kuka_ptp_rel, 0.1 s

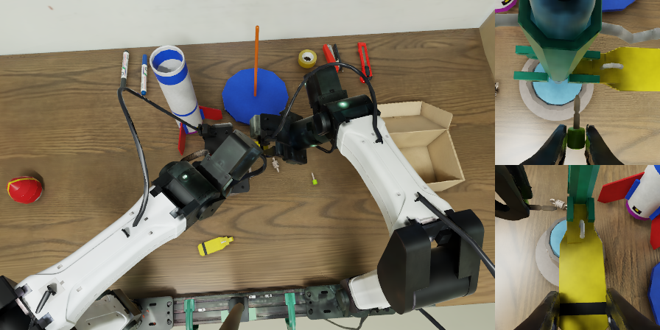R joints 11 95 75 -52 -42 -75, 329 -74 185, 9 70 -71, 99 -2 10, 29. L joints -49 88 73 -48 -15 -44, 283 3 185, 49 -14 -86, -4 -99 14, 10. Camera 54 -25 835, 34 -2 -94, -7 -100 0

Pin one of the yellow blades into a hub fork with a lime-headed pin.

R: GRIP(0.0)
L: PTP_REL {A1 0.18, A2 0.36, A3 0.45, A4 0.14, A5 0.72, A6 0.21}
L: GRIP(0.0)
